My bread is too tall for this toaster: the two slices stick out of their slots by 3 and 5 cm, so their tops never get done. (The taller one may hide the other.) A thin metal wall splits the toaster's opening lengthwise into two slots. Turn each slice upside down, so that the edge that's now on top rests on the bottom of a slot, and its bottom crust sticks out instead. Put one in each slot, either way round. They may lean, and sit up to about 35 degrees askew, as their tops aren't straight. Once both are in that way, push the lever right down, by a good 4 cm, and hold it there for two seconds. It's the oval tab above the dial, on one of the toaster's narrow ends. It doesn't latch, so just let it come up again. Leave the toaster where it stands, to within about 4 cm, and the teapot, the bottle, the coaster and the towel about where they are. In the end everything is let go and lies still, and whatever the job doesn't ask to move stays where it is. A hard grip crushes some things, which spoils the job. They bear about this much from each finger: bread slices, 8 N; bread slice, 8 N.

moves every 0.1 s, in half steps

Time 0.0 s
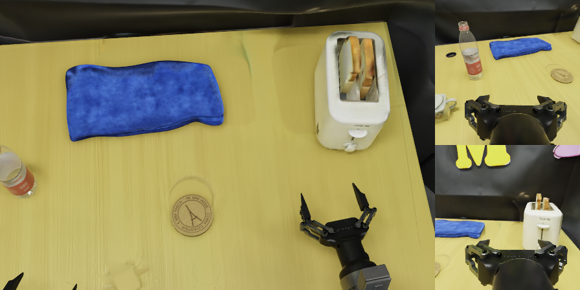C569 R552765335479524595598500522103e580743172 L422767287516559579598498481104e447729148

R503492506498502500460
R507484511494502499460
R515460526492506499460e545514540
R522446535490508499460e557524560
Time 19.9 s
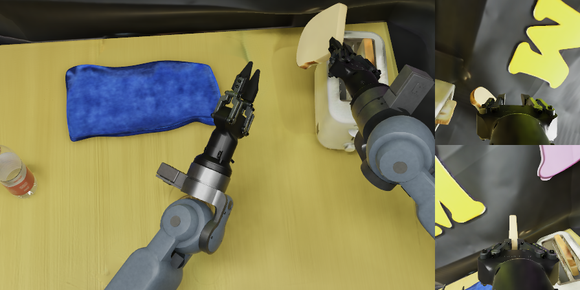C569 R552718389483544588590543495011e625718265 L517715370537477590458410494035e433757236

R564510523482494457500
R563510525482494457500 Le478490513
R556520522483496459500 Le478490515
R548532519485496462500e510444528
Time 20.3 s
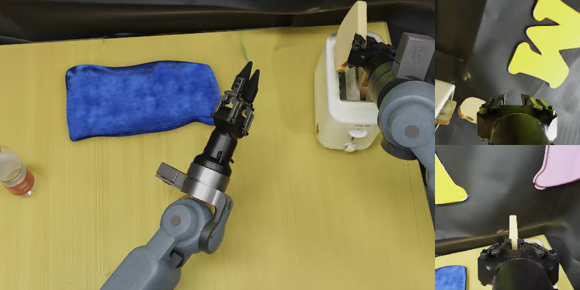C569 R564723393495559581599513496011e626710271 L517715370537477590458410494035e431756238

R529542512488496472500e514448518
R525540507491498479500
R512534504496498487500
R504524503
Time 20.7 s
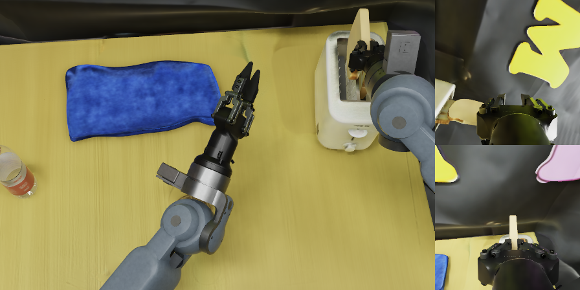C569 R569730394502563578600500498011e628704273 L517715370537477590458410494035e431756238

R500514500e510476501 Le487494508
R500506500e510474503 Le487494508
R506496503
R502496502
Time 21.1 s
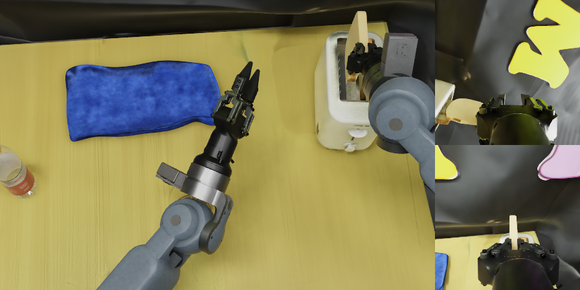C569 R568732394502563578600500498011e629702273 L517715370537477590458410494035e429756239

hold
hold
hold
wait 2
R502506500
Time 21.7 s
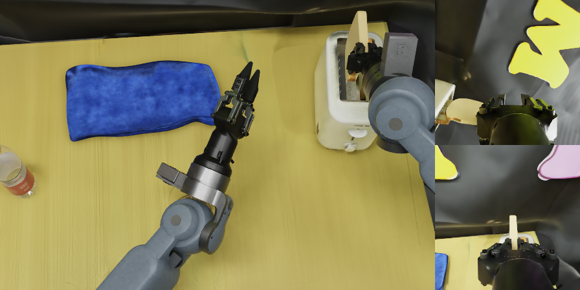C569 R568732394502563578600500498011e629701273 L517715370537477590458410494035e429755239

R502514500
R500530500
R500542500e508478497
R498552502e508476501
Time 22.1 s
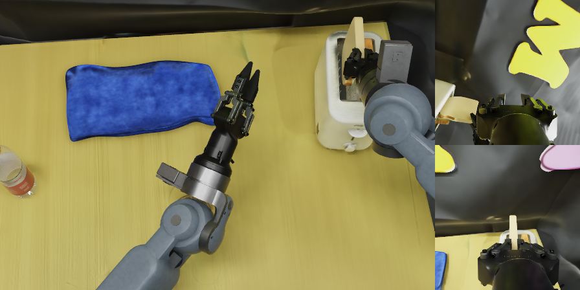C569 R568738394502563578600500498011e630700272 L517715370537477590458410494035e429755239

R503550506
R499552510
R497558510
R495548505
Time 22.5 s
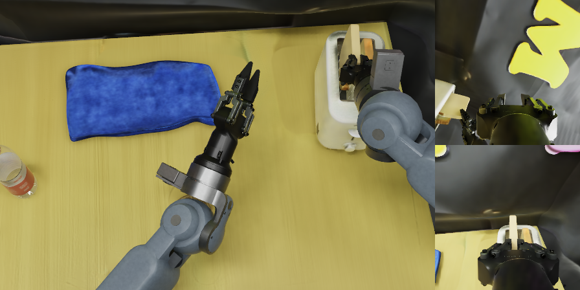C569 R568747396502562578600500498011e629701272 L517715370537477590458410494035e429755239

R498540502e499494506
R496526499e501488506
R498516498
R500504500
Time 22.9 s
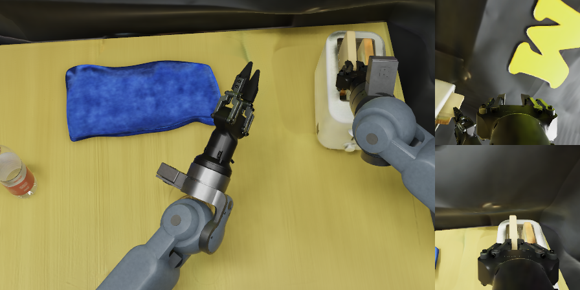C569 R568753396502563578600500498011e629700273 L517715370537477590458410494035e429755239

hold
hold
hold
R500502500500500500521
R500502500500500500521
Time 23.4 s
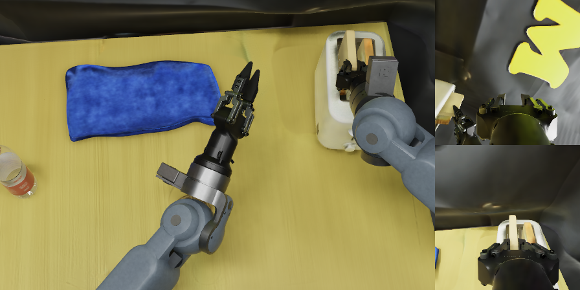C569 R568753396502563578600500498022e629700273 L517715370537477590458410494035e429755239

R500502500500500500515
hold
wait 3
R498498498
R499494494
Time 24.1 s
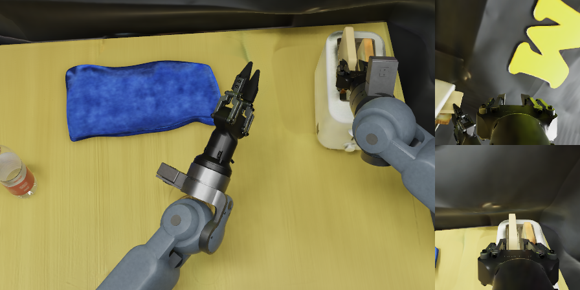C569 R568753396502563578600500498031e630700272 L517715370537477590458410494035e429755239

R498478473
R496460455
R497454447
R501458446
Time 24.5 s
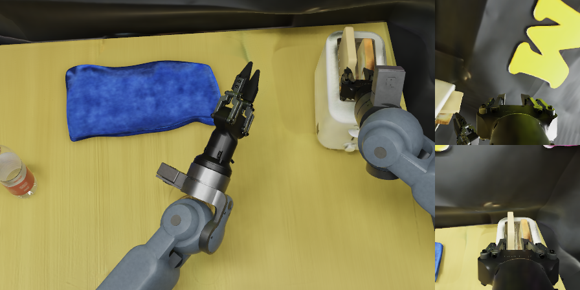C569 R569747387503563577600500497031e634697268 L517715370537477590458410494035e429755239

R522488457e529470462
R539516467e530472458
R541526477
R528520484
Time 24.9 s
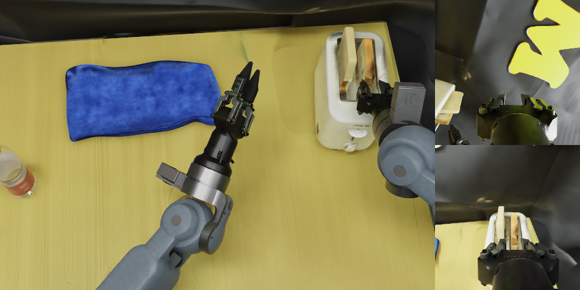C569 R576748382502563578600500497031e639693261 L517715370537477590458410494035e429755239

R511512491
R505504495
hold
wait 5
R500506518500500500495
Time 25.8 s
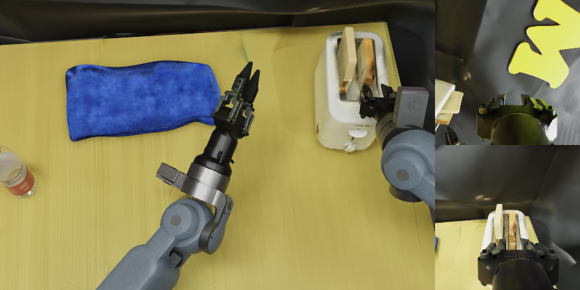C569 R577750381502563578600500498031e639693260 L517715370537477590458410494035e429755239

R501514536500500500495
R505526553498502500495
R506534559498502500495
R506530547500500500495
